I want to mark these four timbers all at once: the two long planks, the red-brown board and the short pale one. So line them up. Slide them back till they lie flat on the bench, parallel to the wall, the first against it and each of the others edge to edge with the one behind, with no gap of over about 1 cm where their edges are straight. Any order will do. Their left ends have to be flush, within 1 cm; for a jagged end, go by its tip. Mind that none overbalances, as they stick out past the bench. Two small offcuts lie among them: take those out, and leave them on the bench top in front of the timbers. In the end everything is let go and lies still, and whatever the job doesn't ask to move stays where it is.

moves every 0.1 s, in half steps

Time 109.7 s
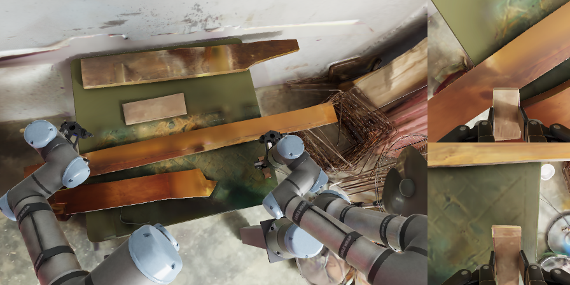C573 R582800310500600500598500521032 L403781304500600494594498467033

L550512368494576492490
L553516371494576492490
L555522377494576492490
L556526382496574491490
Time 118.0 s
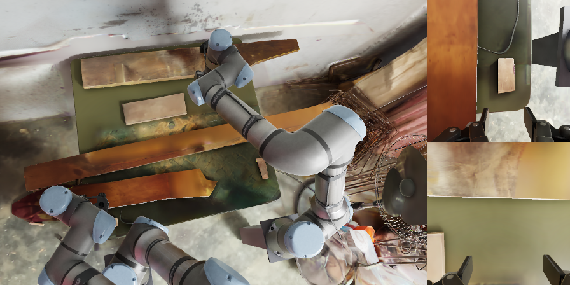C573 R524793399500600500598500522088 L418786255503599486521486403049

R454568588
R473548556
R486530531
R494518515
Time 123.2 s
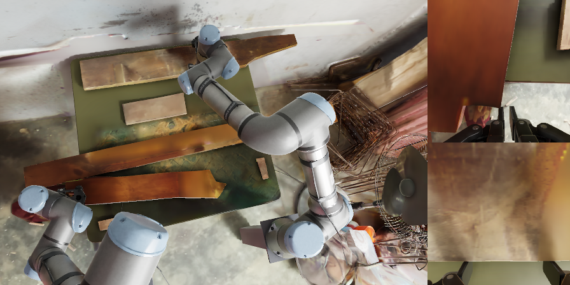C573 R517810415500600501598500522088 L394806267501600497525497403011

R500504520 L552502508
R499504521 L552502508494500499500
R497502522 L552502508
R497502522 L552502508
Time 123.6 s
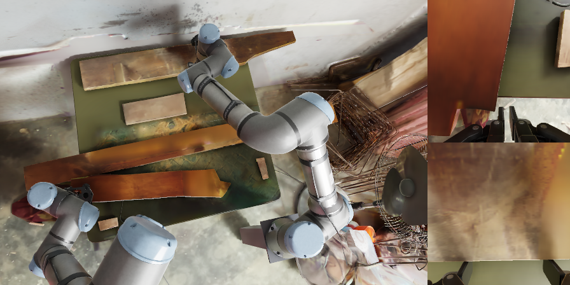C573 R517810417499600502598500522088 L400806268501600495525495403011

R499502521 L552500508496500498500
R499502521 L549500508
R500504520 L549500508496500498500
R500504520503500500500 L552502508
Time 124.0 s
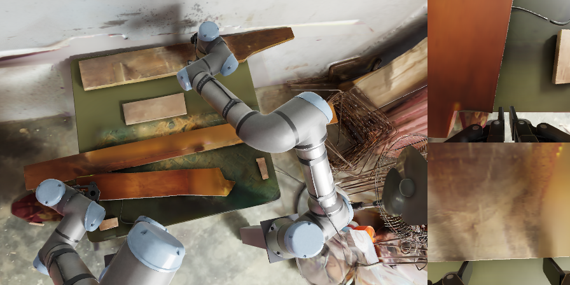C573 R516810420499600502598500522088 L406806269501600494526494404011

R499504521 L552502508494500499500
R499504521 L553502510
R500504523 L552502508
R500502523 L552502508496500498500
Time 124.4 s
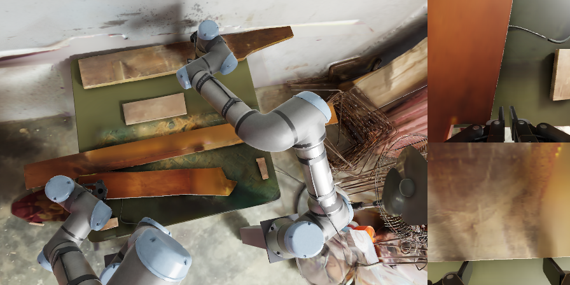C573 R516810421499600503597500522088 L411806270501600492526492404010

R500502523 L552502508
R500504520 L549500508496500498500
R498504524 L544500509
R498504530 L542500508
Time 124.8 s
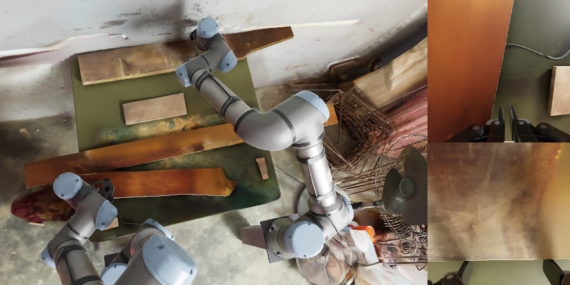C573 R515810424499600503597500522088 L416806271502600491526491404010

R499504526 L532500506
R499502521 L525502503
R504464502 L503462498
R500500500500500500500 L500500500
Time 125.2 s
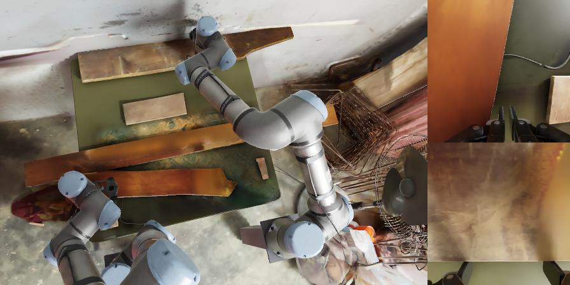C573 R515811425499600502597500523088 L420805272502599490525490404011

L500500500
R500508503 L500510500
R500508503 L503510500
R500508503 L504506499
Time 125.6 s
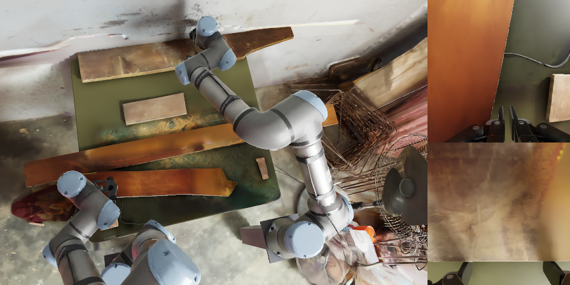C573 R515811425499600502597500523088 L419805272502600490525490404011

R500508503 L504504499
R500508503 L504502499
R501506504
R501504504
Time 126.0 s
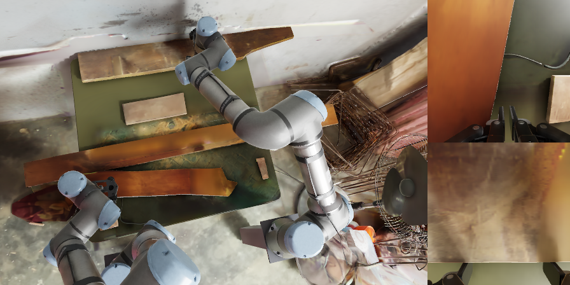C573 R515811425499600502597500523088 L420806272502599490525490404011

R501504504
R501504504
R501504504
R501504504
R503464490500500500472 L510462497500500500525
R507426477500500500472 L524422495500500500525
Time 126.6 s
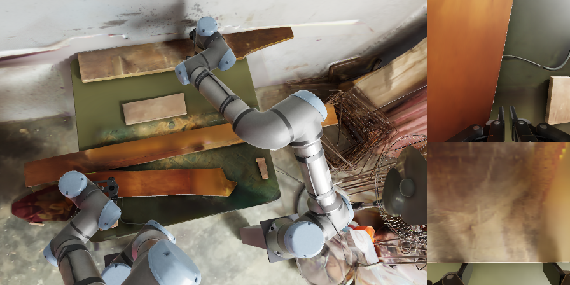C573 R515811425499600502597500523088 L421805272502599490525490404011

R497390447500500500472 L553388497500500500490
R488368419 L580368499501500502490
R485386421500500500483 L578384500501500502477
R485410431 L568408500501500502465
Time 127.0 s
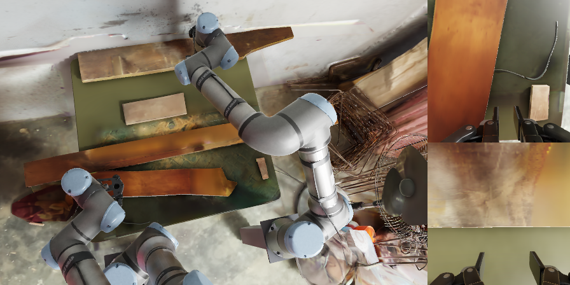C573 R514797417499600502597500523060 L428791272502599490525490404015

R490442455 L547438499500500500479
R495466471 L527464499500500500493
R498482484 L513480500
R500492493 L506488501
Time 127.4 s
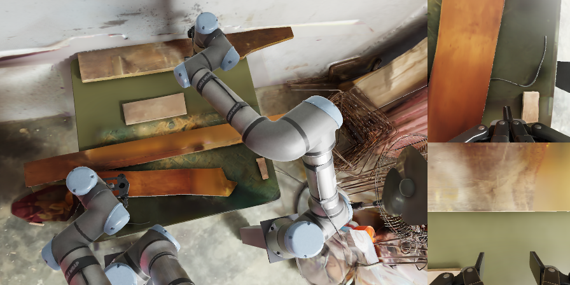C573 R513792413499600502597500523060 L432786271502599490525490404000

R499496496 L501494502
L501496502
hold
hold
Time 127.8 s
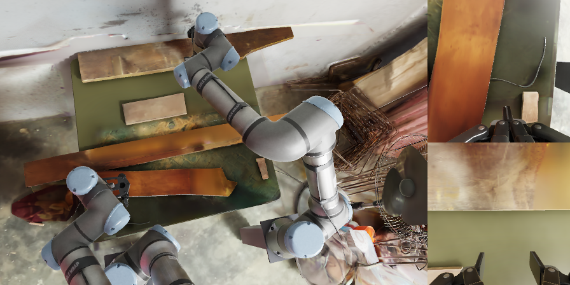C573 R513791413499600502597500523060 L433785272502599490525490404000

hold
L502500503
L514502512
L534504524501500502500
L559506541502502503500
L586510553504502505500
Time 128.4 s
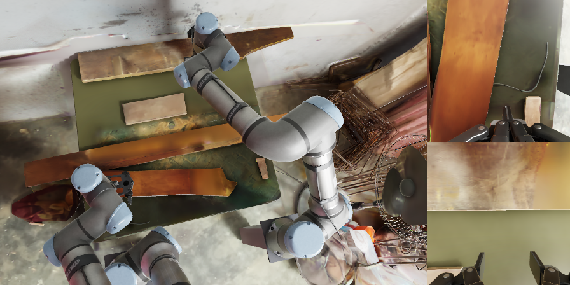C573 R513791413499600502597500523060 L436785274501600491525491404000

L616512562505502506500
L646516565506502505500
L673518561506502505500
L699520552508504504500
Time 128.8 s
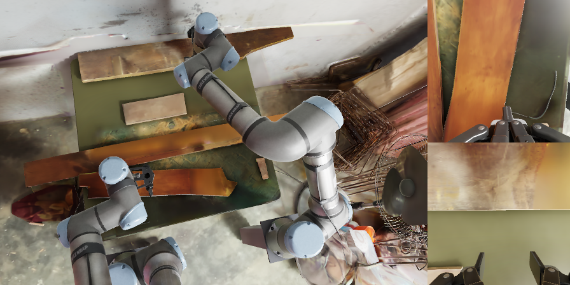C573 R513791413499600502597500523060 L453787282499600493525493403000

L718524537508504501500
L730526518508504501500
L737528497507504500500
L736528475507504500500
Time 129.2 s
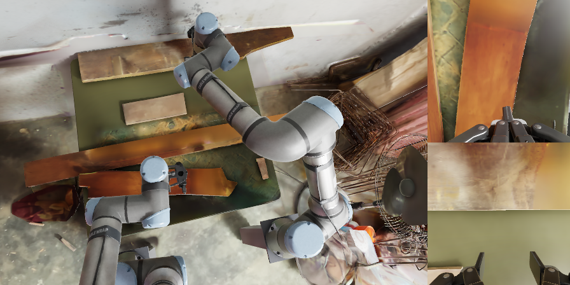C573 R513791413499600502597500523060 L479790286498600496523497403000

L726528456506504498500
L706528443506502498500
L678526436505502496500
L645522439
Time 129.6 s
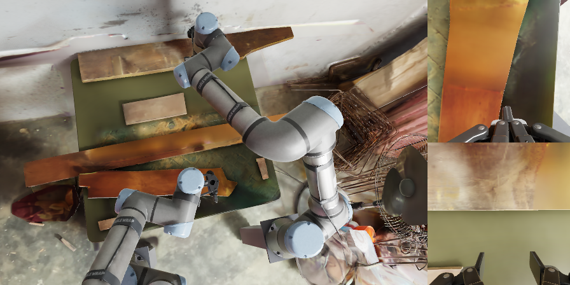C573 R513791413499600502597500523060 L505793280499600499522499402000

L605516450
L567512466
L537508479
L520504490
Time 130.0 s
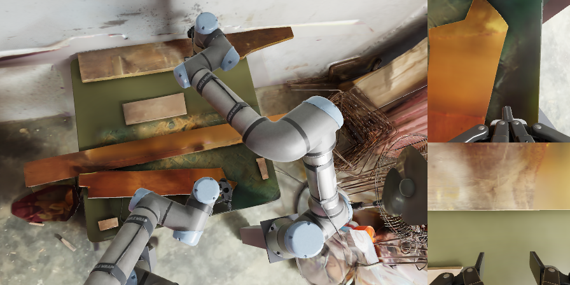C573 R513791413499600502597500523060 L515794275500600500522500402000

L509502496
L503502498
hold
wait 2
L500514500
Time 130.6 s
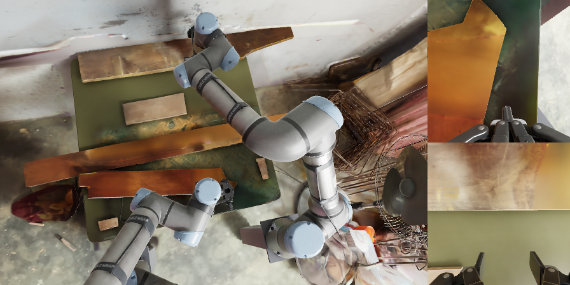C573 R513791413499600502597500523060 L516794275500600500522500402000

L500526500
L502536499
L502544499
L502546499
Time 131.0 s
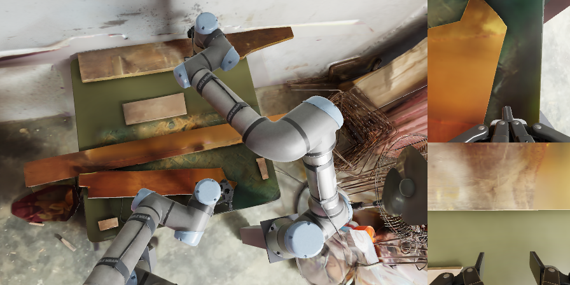C573 R513791413499600502597500523060 L516798275500600500522500402000

L502548499
L502550499
L500546497
L500538500
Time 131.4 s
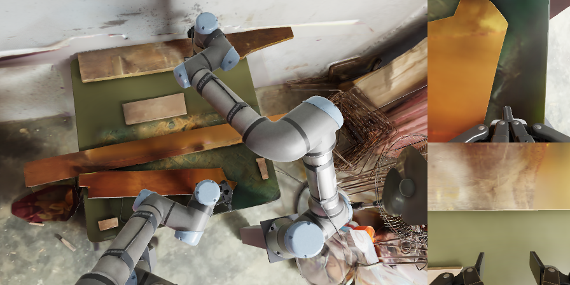C573 R513791413499600502597500523060 L516804275500600500522500402000

L500532503
L498522514
L497516525
L495510536
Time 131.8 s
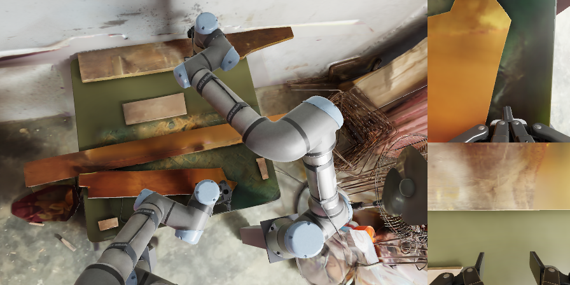C573 R513791413499600502597500523060 L516807276500600500521500402000

L494504545
L494502548
L493500550
L492500552
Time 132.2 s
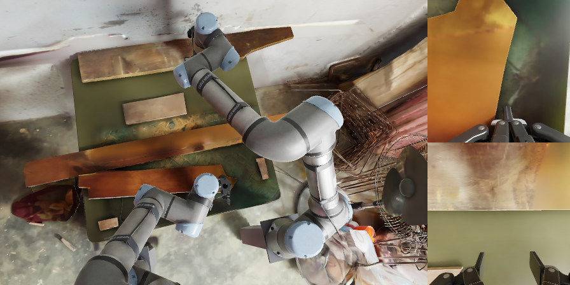C573 R513791413499600502597500523060 L515808281500600500521500402000

L492500552
L492500552
L494500548
L494498548
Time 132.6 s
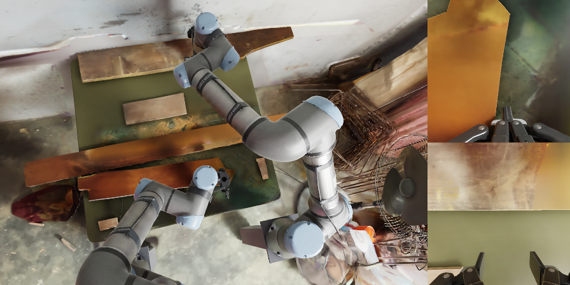C573 R513791413499600502597500523060 L515808287500600500521500402000

L494498548
L491498547
L491500544
L492500542
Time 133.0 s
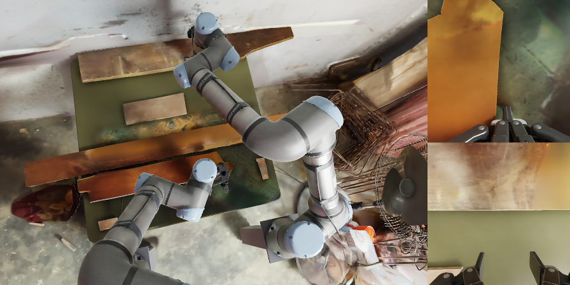C573 R513791413499600502597500523060 L514808292500600500521500402000

L493500533
L495500524
L500460503
L504420482
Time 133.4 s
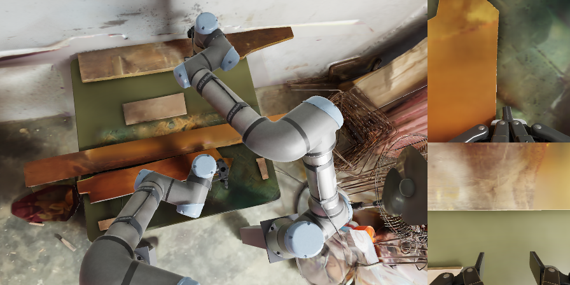C573 R513791413499600502597500523060 L514807295500600499521499402000

L473388478500500500540
L441366479500500500540
L435384487500500500540
L437408493500500500540
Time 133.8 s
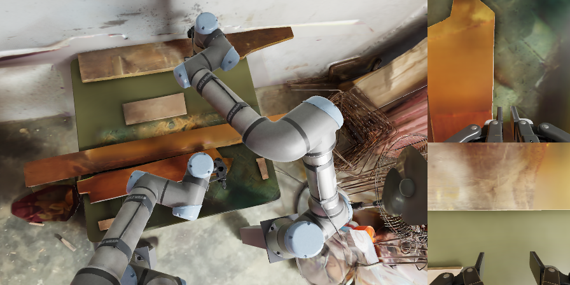C573 R513791413499600502597500523060 L509793293500600499521499402021

L455440497502500499540
L472464499502500499540
L484480499502500499532
L492490499500500500532
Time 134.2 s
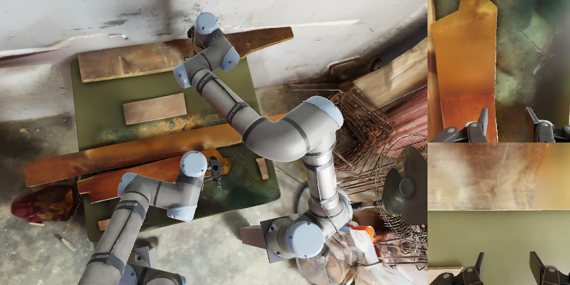C573 R513791413499600502597500523060 L505787293500600500521500402059

L496494498500500500521
L496498498500500500507
hold
hold
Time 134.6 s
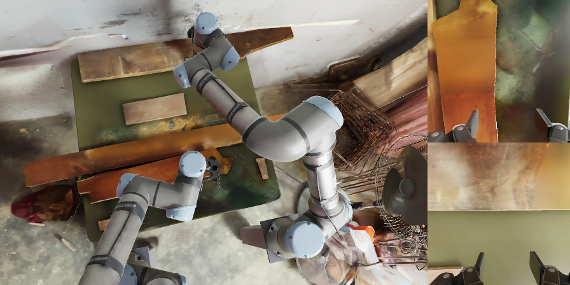C573 R513791413499600502597500523060 L504787292500600500521500402073

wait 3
L498500507
L481502522
L454504545
L419504572
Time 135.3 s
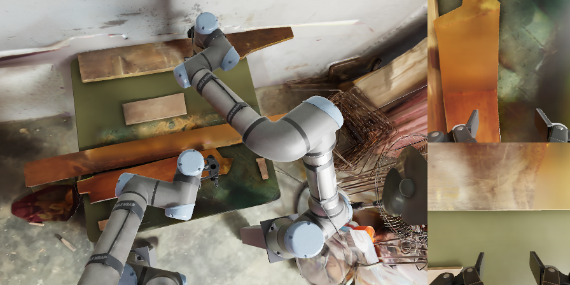C573 R513791413499600502597500523060 L502787295500600500521500402073

L380506600
L336508618
L292512629
L327510603
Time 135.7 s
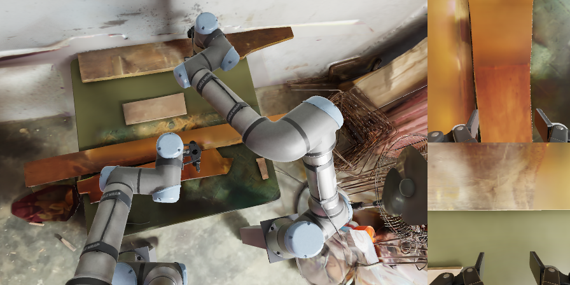C573 R513791413499600502597500523060 L484788308500600500521500402073

L294514600
L257516591
L298514569
L255518562
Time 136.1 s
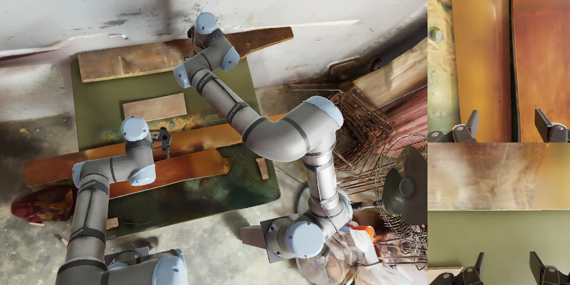C573 R513791413499600502597500523060 L459790319500600500521500402073

L218522543
L268518529
L226522508
L298516499
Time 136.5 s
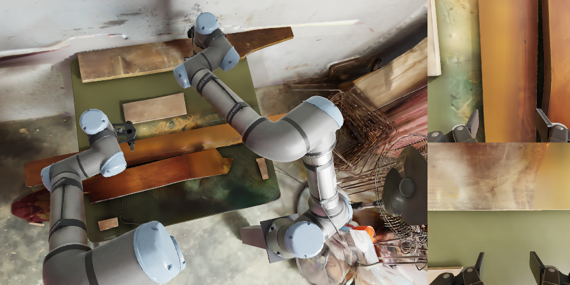C573 R513791413499600502597500523060 L429793323500600500521500402073

L255520476500502500500
L220526450
L269522452
L242526423
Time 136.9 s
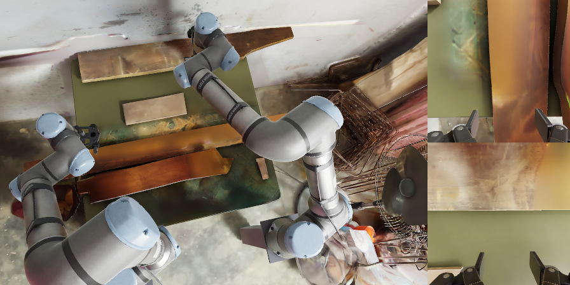C573 R513791413499600502597500523060 L402795320500600500521500402073

L234528396
L288522411
L281526388
L286526372
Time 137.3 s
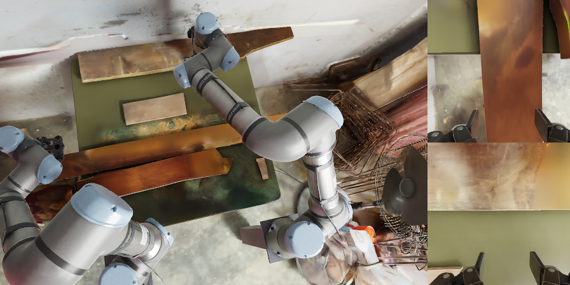C573 R513791413499600502597500523060 L371798308501600500521500402073

L289528357
L307526353
L339524366
L382518396
